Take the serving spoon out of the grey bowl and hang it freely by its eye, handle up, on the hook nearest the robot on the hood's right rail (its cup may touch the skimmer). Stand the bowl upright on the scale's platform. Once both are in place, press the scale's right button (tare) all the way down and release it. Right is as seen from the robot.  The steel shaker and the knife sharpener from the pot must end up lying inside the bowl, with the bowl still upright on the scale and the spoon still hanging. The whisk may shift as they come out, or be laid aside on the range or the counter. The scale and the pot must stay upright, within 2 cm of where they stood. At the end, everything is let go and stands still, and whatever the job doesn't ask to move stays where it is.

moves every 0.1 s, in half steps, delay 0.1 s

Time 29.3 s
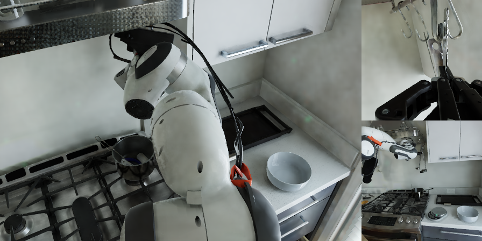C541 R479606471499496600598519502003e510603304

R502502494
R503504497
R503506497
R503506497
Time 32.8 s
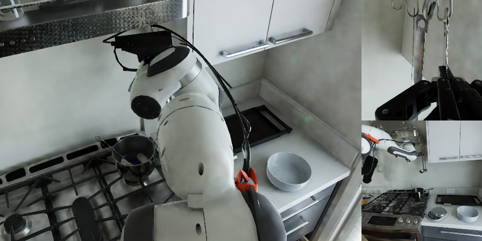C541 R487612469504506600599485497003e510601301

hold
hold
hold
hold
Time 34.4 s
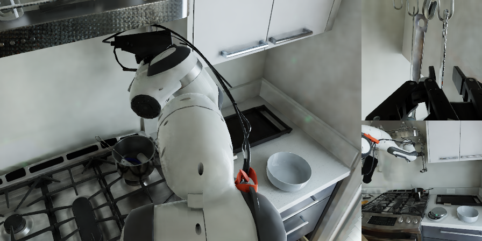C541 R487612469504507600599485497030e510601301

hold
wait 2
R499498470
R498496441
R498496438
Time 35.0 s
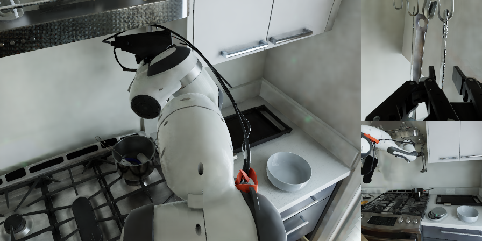C541 R487612467504507600599485498030e510600299

R502496418502502504500
R506498405502506507500
R510502403502508507500
R521512399501514511500
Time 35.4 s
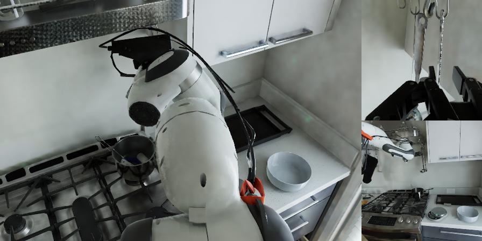C541 R487612457503509600599486498030e511596290

R532522398500520518500
R541528403499524523500
R548536404498528527500
R554538407498530527500
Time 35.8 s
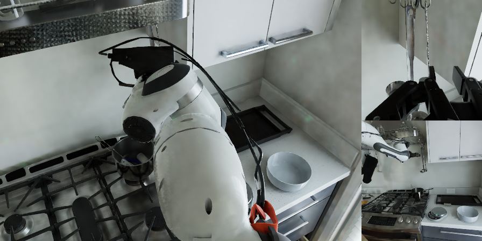C541 R491615445511512599599494490030e512592278

R550536414499530526500
R553536417498530527500
R555538415498532527500
R551532425498530524500
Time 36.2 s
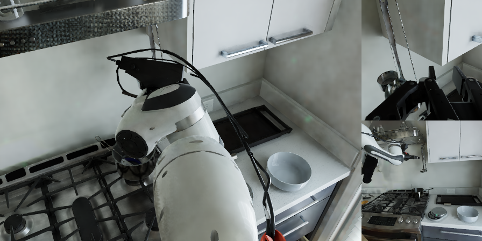C541 R498621435522518596597507477030e512590268

R556536426496532526500
R560538430498532527500
R551530444497528521500
R557536449496530523500
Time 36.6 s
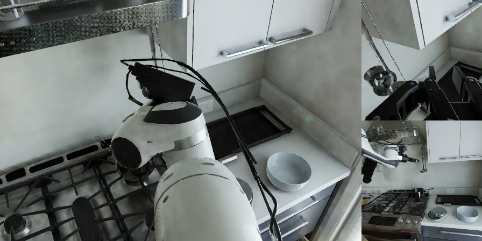C541 R505627427531524592592518465030e513590261

R565540453496534526500
R553530463499528520500
R557534470497528521500
R565540474498532527500
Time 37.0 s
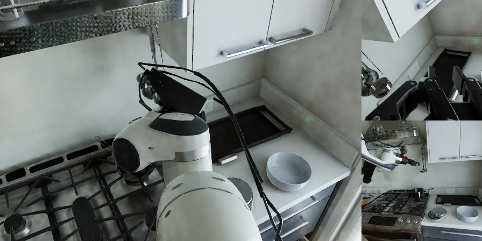C541 R512634421539532586583527452030e513590257

R554530480499526523500
R559534487498528524500
R563540494498532527500
R552532498499528523500
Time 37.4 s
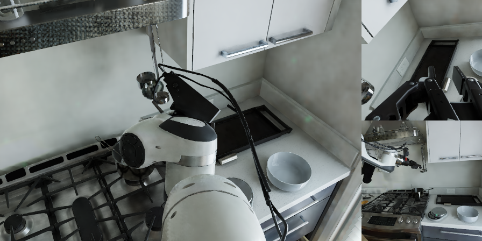C541 R522641418546541579571536440030e514590257

R557540507498530524500
R561548515498532527500
R552542519499528523500
R556544527498528524500
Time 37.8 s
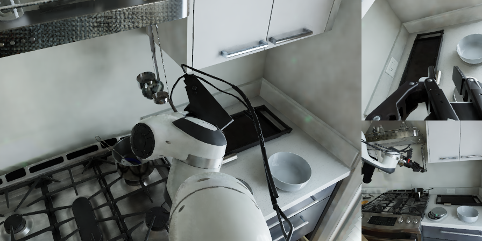C541 R529648416549549572559542431030e514590259

R561544534498532527500
R554532536499528523500
R560536538499530523500
R563542541498532524500
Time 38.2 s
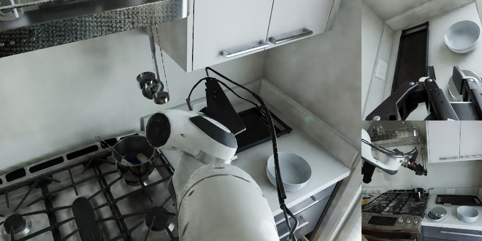C541 R537656417551558564544546423030e515590264

R554534539497528519500
R558540540496530520500
R563544541495530524500
R555536537496526520500
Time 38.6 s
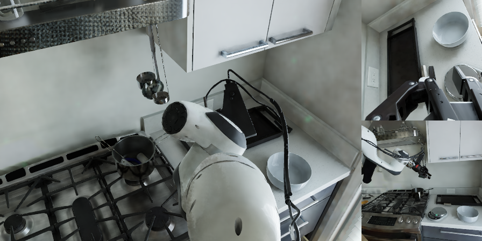C541 R545664419550568554524549416030e516590272

R561540539493526520500
R565544541493528520500
R555536537493524518500
R561542539491526519500
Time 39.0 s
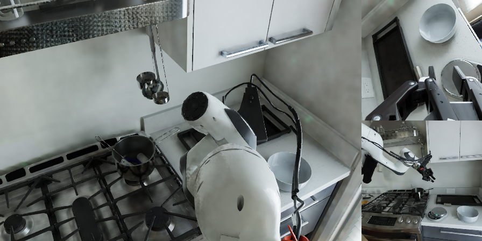C541 R553670421547575547508549413030e516592278

R564546539492528522500
R555538537493524518500
R561544539491524519500
R563552541490526521500
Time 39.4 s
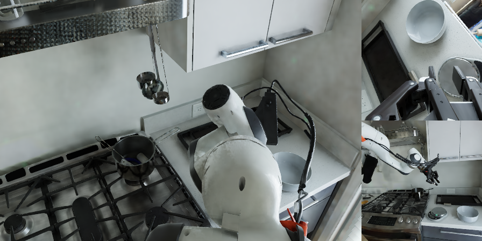C541 R561678424542582538489546412030e518594287

R557548538490522518500
R560554541490522518500
R561562542491524519500
R558562542490524521500
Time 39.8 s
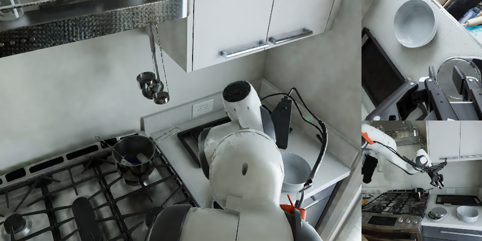C541 R569686426536588530473541413030e520598296

R560568544490522521500
R559574548490522521500
R558578550490520521500
R542560544493514515500
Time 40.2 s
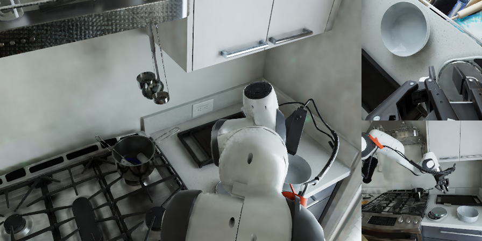C541 R578696429529593523458534416030e524604305

R539562544493514515500
R537568543493514515500
R542576544493516518500
R534562540494512513500
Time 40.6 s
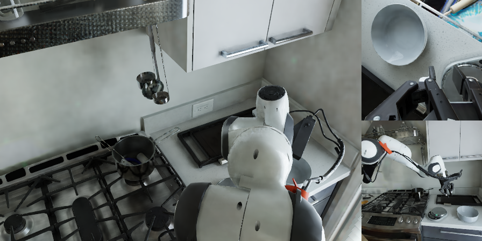C541 R583704432524595519450529419030e527609312

R536568541494510513500
R534572543494510513500
R533574542494510513500
R533566539494510513500
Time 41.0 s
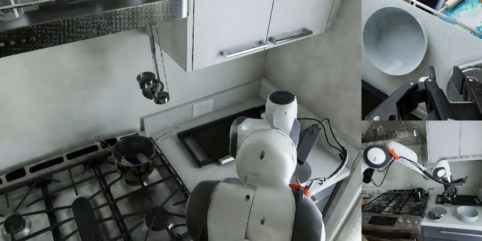C541 R588714435519597516443524422030e532617319

R528560535495508512500
R524550534496506510500
R519542530496506510500
R515534526496504507500
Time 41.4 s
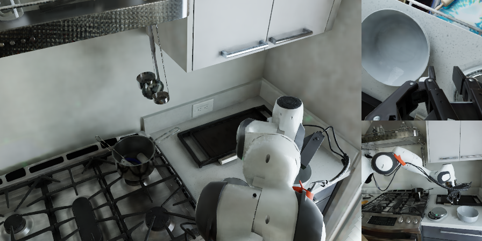C541 R593723438515598514438520424030e536625324

R512530523496504507500
R510526522498504506500
R510524519498504506500
R508524518498504506500
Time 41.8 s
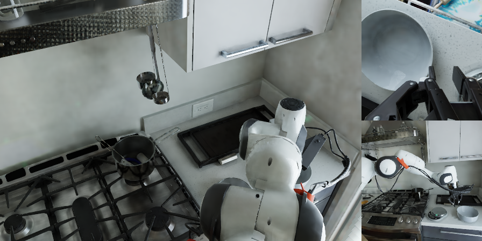C541 R594726440513598513437519425030e538629326

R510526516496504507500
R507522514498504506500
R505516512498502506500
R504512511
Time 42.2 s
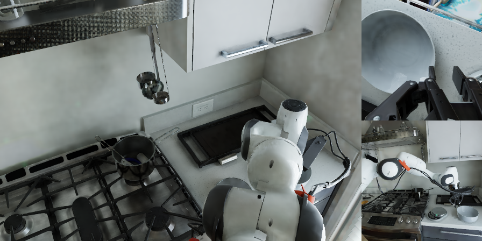C541 R595728440512598513435517426030e539632327

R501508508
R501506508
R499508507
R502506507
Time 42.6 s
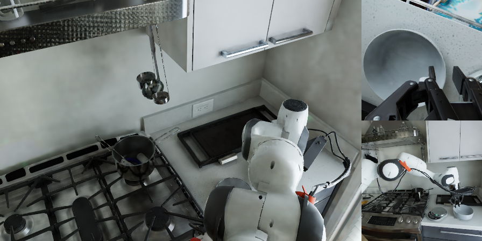C541 R595729441511599512435516426030e540633328

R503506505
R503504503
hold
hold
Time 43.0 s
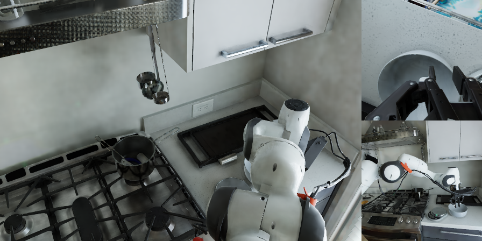C541 R595730442510599512435515426030e541635328

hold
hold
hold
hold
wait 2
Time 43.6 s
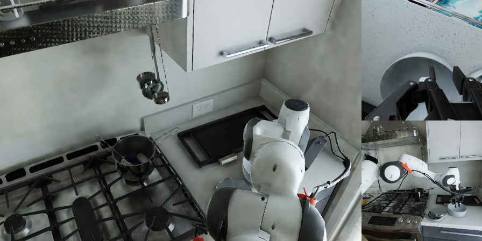C541 R595730442510599512435515426030e541635329

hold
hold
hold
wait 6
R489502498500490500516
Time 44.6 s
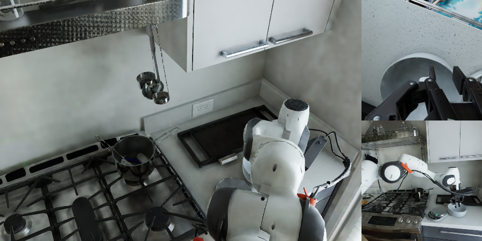C541 R596730442510599512435515426030e541635329

R479508500500480500516
R467514501500466500514
R463518503500454500505
R462520504503448500500
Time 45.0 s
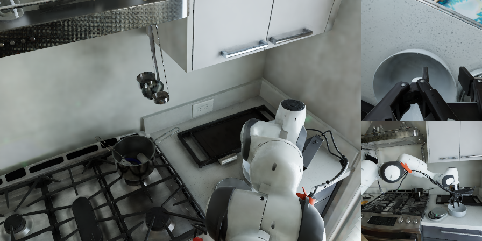C541 R592731442509599511442514420046e541634328

R465520507506444500500
R468530507506444500500
R468540507506446500500
R478552507506458500500
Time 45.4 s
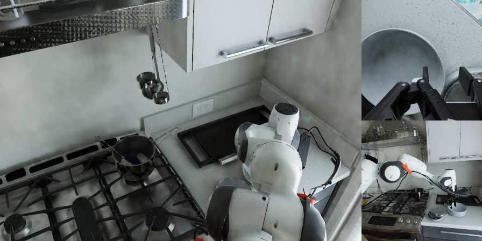C541 R584735442505599512466513407046e541634328

R488556508506468500500
R498556511506478500500
R507548514506484500500
R511544518507490501500
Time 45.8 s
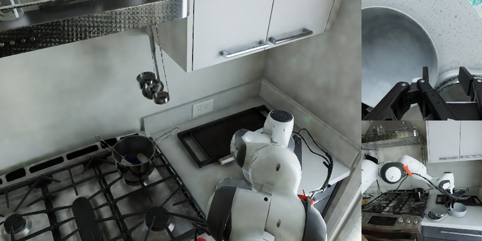C541 R581742441504599512477512403046e541635328

R513540519507492501500
R514536520507494501500
R514534520508494499500
R516532522508494499500
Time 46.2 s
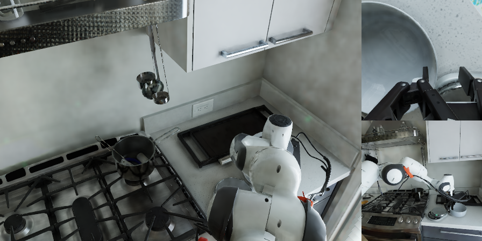C541 R581745441503599512478512403046e542636329

R516532522508496499500
R516532522506496500500
R516528522506496500500
R516522522508496499500
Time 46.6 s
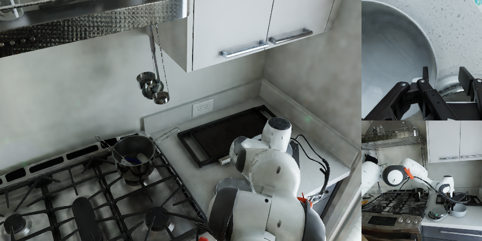C541 R581748441503599512479512403046e542638329

R516516524508496499500
R516512524508496499500
R514512523507496501500
R516512522507496501500
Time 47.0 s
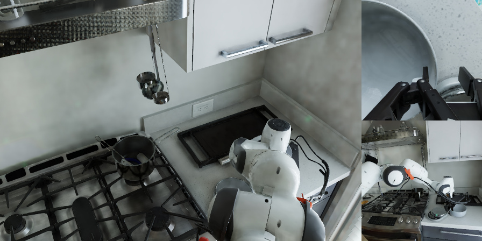C541 R581749441503599512479513403046e543638330

R514512520506496500500
R513510516
R505506512
R499502507
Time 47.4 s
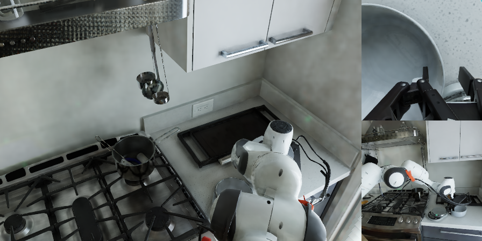C541 R583751443503599515480515403046e544640330

R497498503
R497496500
R500496497
R498498496
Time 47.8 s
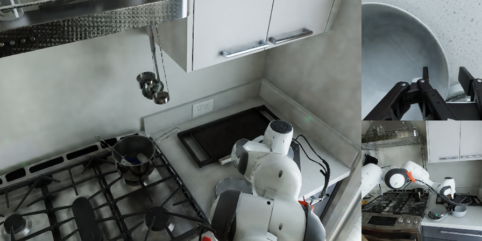C541 R583751444503599516481516403046e544641330

R498498496
R497500495
R497500495
R497500495
R497500495
R497500495
R497500495
R497500495
R500500494
R500500494
R500498494
R500498494
R501496496
R501496496
R500496497
R501496496500500500460
R501496496500500500460
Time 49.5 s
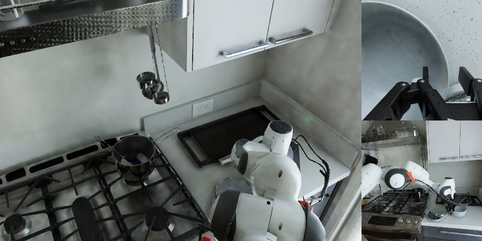C541 R582751444503599515481516403045e544641330

R500496497500500500460
R501498498500502500465
R501498498500502500474
R501500498500502500484
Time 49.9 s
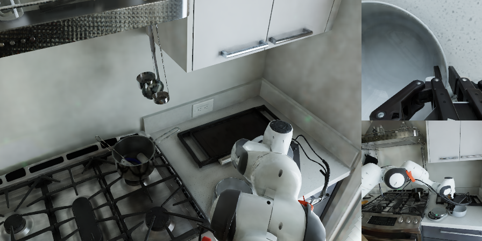C541 R583750444503599515481516403007e544641330

R500500500500500500493
hold
hold
hold
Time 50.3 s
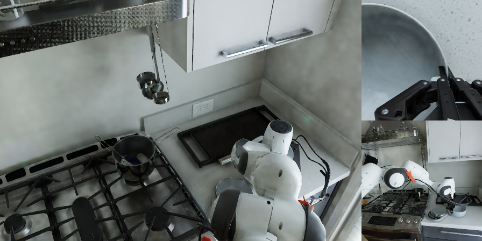C541 R583750443503599515481515403004e544640330

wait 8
R497470500
R496438499
R494406495
R491382489
R490408487
R495444485
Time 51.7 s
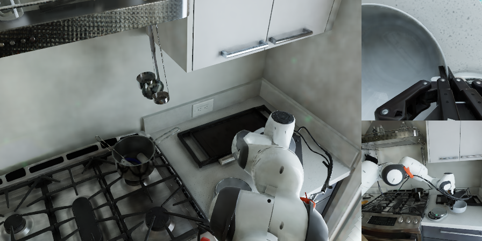C541 R582736445504599516481517403004e543635328

R496480486
R496504489
R498510493
R498506496
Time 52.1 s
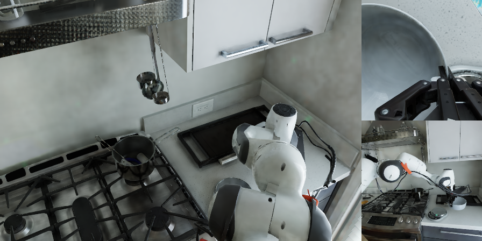C541 R581733443503599515481516403004e542631326

hold
R503498503
R503498503
R503498503
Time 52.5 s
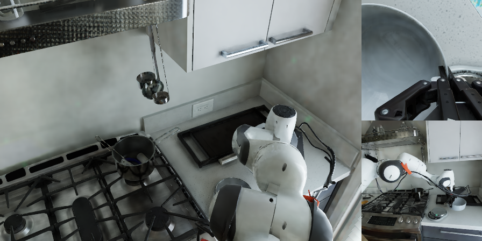C541 R581734442503599515481515403004e542631326

R502498504
R500498503
R500498503
R500498503
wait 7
R475500486500510500496
R450500473500520500496
R450500470500518500496
R433500455498520499496
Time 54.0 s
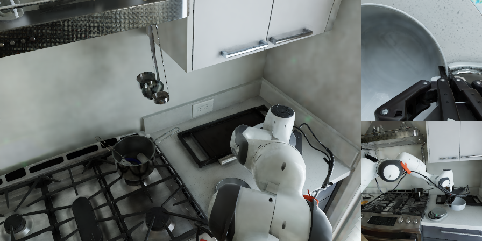C541 R579734442503599515476516404004e541630325

R428498446498524499496
R421498435498528499496
R418496427498532499496
R418496424497532497496
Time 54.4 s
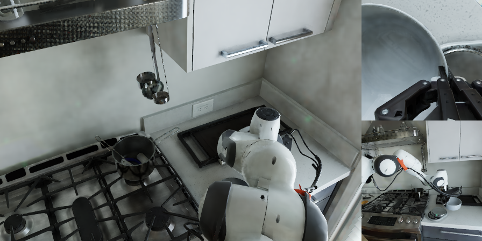C541 R565734437504599514462515409004e536623322

R420494421497532497496
R422494422498532496496
R423494423500532497496
R431494430500530497496
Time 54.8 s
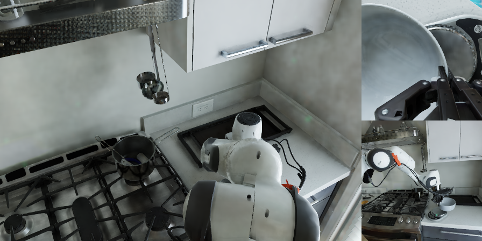C541 R552734429506599512448513416004e529616318

R449494440500524497496
R461500450500520497496
R473508458500516497496
R478512465503514497496
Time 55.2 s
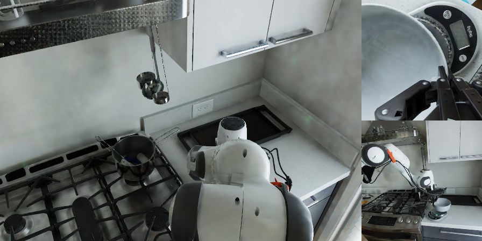C541 R543734423507599510439512422004e525611315

R482514472503512497496
R487510475503510497496
R493510481500506497496
R499510486
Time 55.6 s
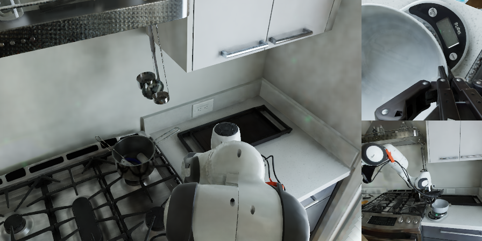C541 R540737420508599510435513425004e523611314

R504512490
R507516492
R507516495
R508514497
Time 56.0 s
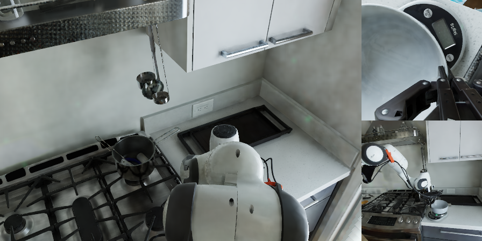C541 R540738419508599509435512425004e523610314

R507512498
R506510500
R506508502
R506508502
R506508502
